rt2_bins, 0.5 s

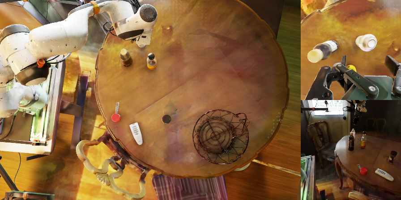R 578 370 243, -15 15 -98, 67 74 1, 84. Camera 676 -109 1444, -1 12 -99, 100 9 0

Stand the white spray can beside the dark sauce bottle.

0 129 136 127 130 130 123 11
